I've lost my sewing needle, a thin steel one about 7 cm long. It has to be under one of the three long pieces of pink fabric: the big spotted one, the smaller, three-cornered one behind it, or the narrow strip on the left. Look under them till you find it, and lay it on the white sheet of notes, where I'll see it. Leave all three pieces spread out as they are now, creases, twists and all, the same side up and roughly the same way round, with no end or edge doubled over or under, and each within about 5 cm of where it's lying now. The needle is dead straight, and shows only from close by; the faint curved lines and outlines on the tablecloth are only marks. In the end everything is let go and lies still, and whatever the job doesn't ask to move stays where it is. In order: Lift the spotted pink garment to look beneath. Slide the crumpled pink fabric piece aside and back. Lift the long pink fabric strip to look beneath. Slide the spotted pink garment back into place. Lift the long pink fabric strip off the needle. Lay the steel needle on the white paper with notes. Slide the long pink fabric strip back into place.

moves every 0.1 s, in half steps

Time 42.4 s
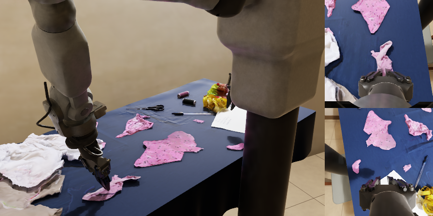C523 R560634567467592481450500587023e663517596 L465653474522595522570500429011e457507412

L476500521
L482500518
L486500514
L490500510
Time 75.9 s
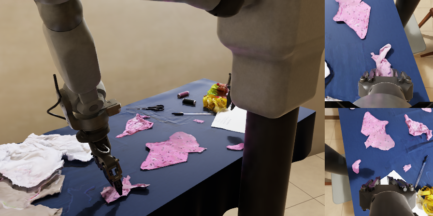C523 R560634567467592481450500587023e663517596 L473651469522597513550500414046e459507408

hold
hold
hold
hold
L501478501500500500511
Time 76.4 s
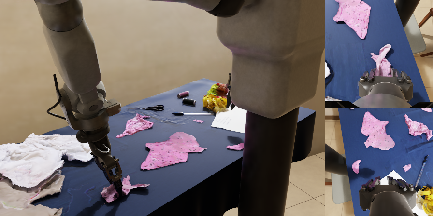C523 R560634567467592481450500587023e663517596 L473650469522597513550500414048e460506407

L500458500500500500511
L493466496508496492508
L489482489514492483500e517480480
L477498475513488479464
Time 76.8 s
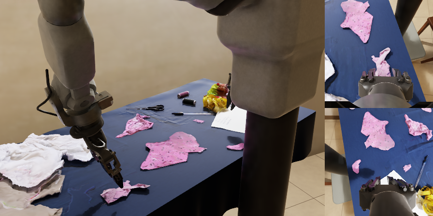C523 R560634567467592481450500587023e663517596 L473644469531593521553501415052e463504403

L472506472516488479464
L470512470517486477475e484492527
L473514459513488476493e499528493
L473514467513488479500
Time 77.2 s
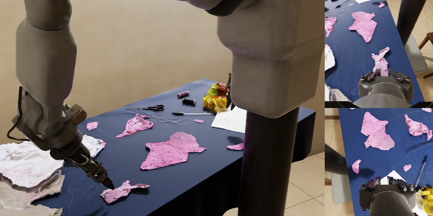C523 R560634567467592481450500587023e663517596 L469645464545582535560502420022e462504404

L472512477511490483500
L477508483510490487500
L483506489506492494500
L487504490504496493500e528546460
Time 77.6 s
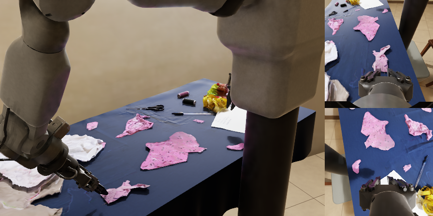C523 R560634567467592481450500587023e663517596 L466646461550576542563501422022e464512400

L492502492506496492500e516536479
L484504490507492493500
L487504490506496492500
L490508484503496492500
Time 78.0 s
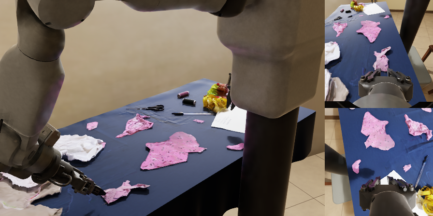C523 R560634567467592481450500587023e663517596 L465646460553570548566501425022e463515401

L493508484503496494500e506524492
L496504490e513522482
L496502499
hold
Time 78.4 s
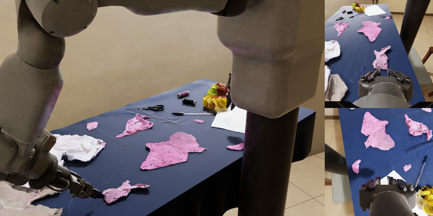C523 R560634567467592481450500587023e663517596 L464647459554568549567501426022e464518400

hold
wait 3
L500504500499500499493
L501508501499500499493
L504510501
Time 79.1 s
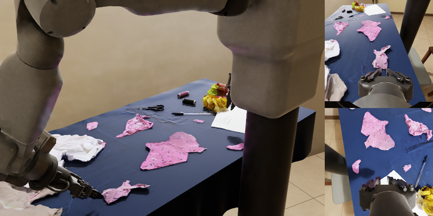C523 R560634567467592481450500587023e663517596 L464648459554568549567500426016e463518401

L504506501
L503506500
L503510503
L504512501
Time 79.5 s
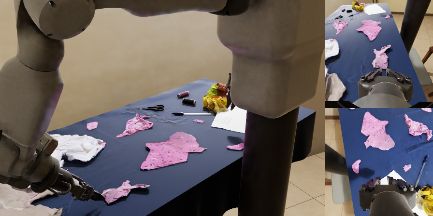C523 R560634567467592481450500587023e663517596 L465650460554568549567500426015e462519402

L503506500
L503506500
L504508501
L504510501
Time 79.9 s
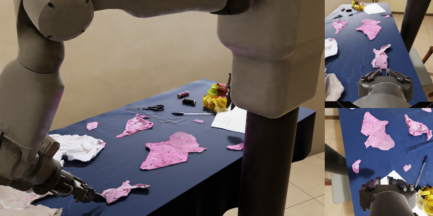C523 R560634567467592481450500587023e663517596 L466651460554568549567500426015e462520402

L503506500
L500506500
L500510500
L500512500
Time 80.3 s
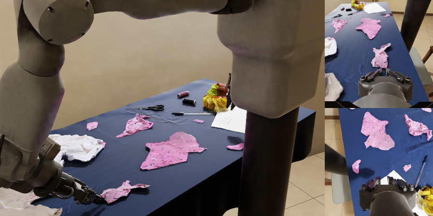C523 R560634567467592481450500587023e663517596 L466653460554568549567500426015e462521403

L501510499
L499510499
L499510499
L500510497
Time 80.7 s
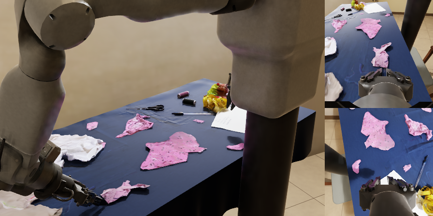C523 R560634567467592481450500587023e663517596 L466654461555568550567501426015e462523402

L500500500
L500500500500500500500
hold
hold
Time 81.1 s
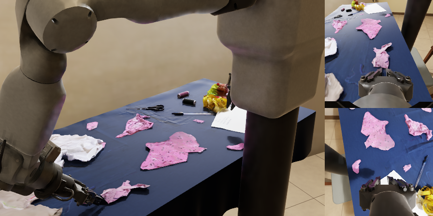C523 R560634567467592481450500587023e663517596 L466654461555567550567501426015e463524402

L500504497
L500508497e494500508
L501506496500500500485e494500508
L500506494497500500485
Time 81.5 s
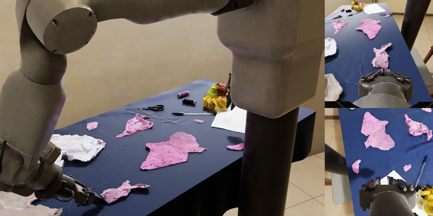C523 R560634567467592481450500587023e663517596 L466654461555567550567501425004e463525402

L499506496497500500492
L500504497
L500504497
L499504496
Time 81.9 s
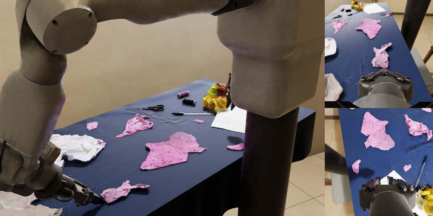C523 R560634567467592481450500587023e663517596 L466654461555567550566501425001e463525401

L494500492
L492496489
L476494476
L463494469
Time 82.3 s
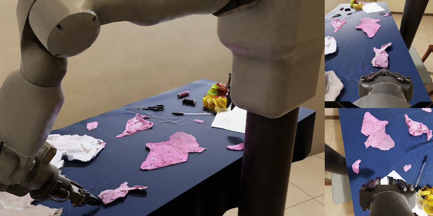C523 R560634567467592481450500587023e663517596 L463654458555568548566500425001e465526399

L456494467497496503500
L469496477504498499500
L476496482501498499500
L480496483507500499500
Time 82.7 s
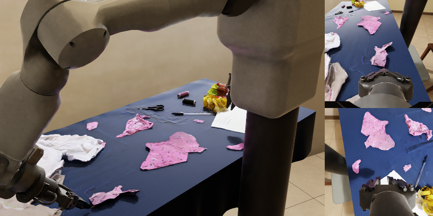C523 R560634567467592481450500587023e663517596 L458653453555569548567499425001e469530395

L480496483507500499500e557572460
L483484483506500500500e549552462
L477468475e540522466
L477452472e521480473
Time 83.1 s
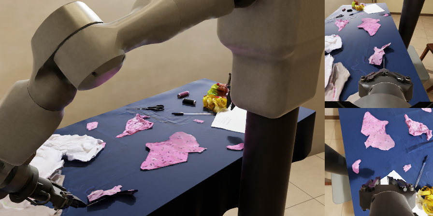C523 R560634567467592481450500587023e663517596 L455649451555568549566500425001e474535391

L486450489
L501472499
L506492500
L504498501
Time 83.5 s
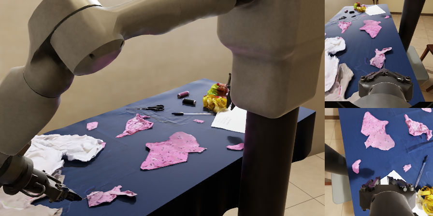C523 R560634567467592481450500587023e664518596 L454644450554568549567501426001e474529390

hold
hold
R507498507 L508498511
R516494516 L517496520
R518492521 L521498521
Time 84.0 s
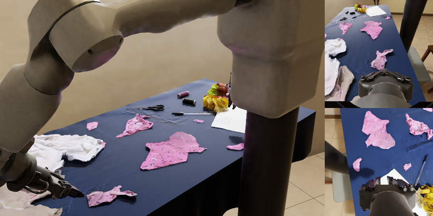C523 R562634568468593480449501586023e667518593 L455643453554568550567501426001e474528390

R518492524 L521498521
R516492524 L521498521
R514490525 L521496521e503500497
R516490524 L521498521e503504497
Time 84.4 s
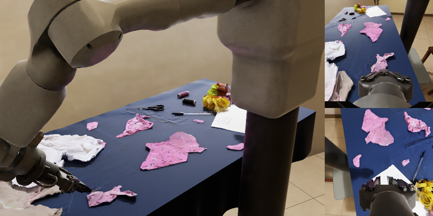C523 R566632572468593480449501586023e673521587 L459643457554568550567501426001e473527390

R510492518 L516498518501502499500
R510492518 L514496517
R514492520 L514496523
R516492524 L518496524
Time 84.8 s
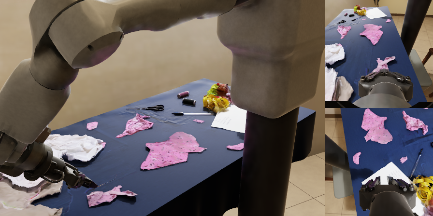C523 R569631575468593480449501586023e677523582 L462642462555567550567501425001e474527389

R517492525 L520496523
R518492524 L520496523
R518492524 L520496523500502500500
R518492521 L520496523
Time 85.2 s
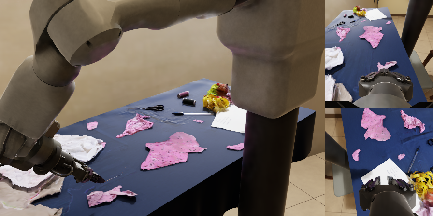C523 R572629579467592480449500586023e681525577 L466641466555567549566501425001e473526390

R514494517 L511498517
R514494517 L511496517
R518494518 L514496523
R520494523 L518496524500502500500e506512497
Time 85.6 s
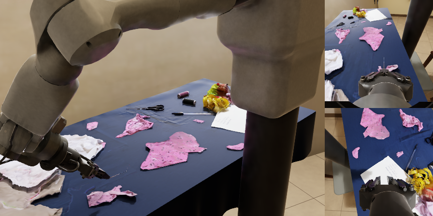C523 R575628582467592481449500586023e684526573 L469641470555567549566501425001e473526390

R518494521e510496484 L517496525e507516496
R520492523e508496486 L518496524
R523494520 L518496524
R521494521 L517494525
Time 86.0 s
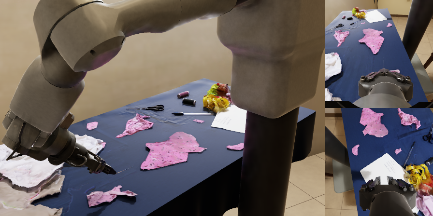C523 R579626586467592481450500586023e686526570 L473640474556567549566500424001e474528389

R516496516 L511494520500502500500
R516494516 L511496520
R518494518 L513496524
R520492523 L517494525
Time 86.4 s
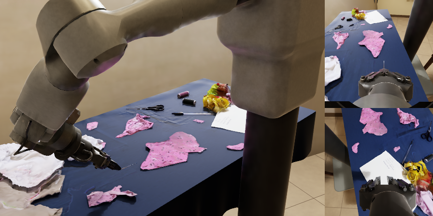C523 R582625588467592480450500586023e687526567 L476640478556567548565500424001e475531389

R521492521 L517494525
R521492521 L518496527
R521494521 L518496527
R521494521 L518494527
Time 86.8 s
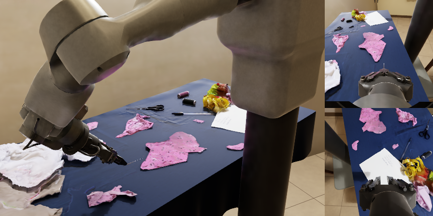C523 R585623592467592481450500586023e688527565 L479639483556567548565500424001e476533389

R516496516 L513496518e508520497
R517496517 L513496518500502500500e510522499
R518494518 L514498520
R521492521 L517494525
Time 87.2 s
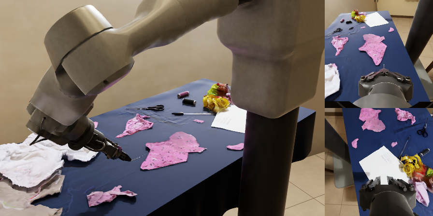C523 R589622595467592481450500586023e689527563 L482638487556567548565500424001e477537388

R521492521 L518496524
R523492523 L520496525
R523494523 L518496524501502501500
R521494521 L518494524
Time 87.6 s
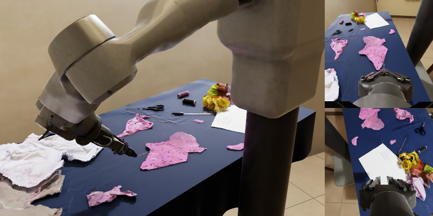C523 R592620599467592481450500586023e690527561 L485638492556568548564500423001e478541389

R516496516 L513496518
R508498508e500486503 L514498517
R504500504e499484504 L517498520
L520496525e508532506
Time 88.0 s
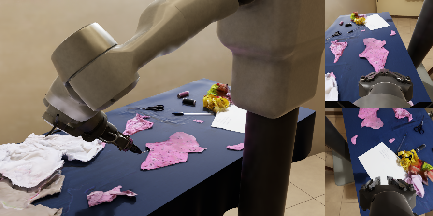C523 R594620600467593481450500587023e690526561 L489637495556568547564500423001e479544389

L520496525500502500500e510534507
L517494525
L517496525
L518498524
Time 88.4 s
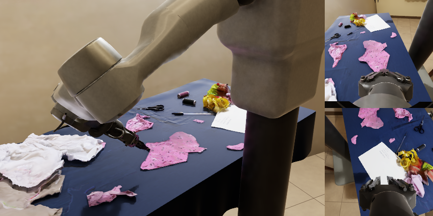C523 R594620600467593481450500587023e690526561 L492637500557568547564500423001e481549390

L514496517
L513496518
Re499486504 L516498521500502500500
Re500484506 L520498523
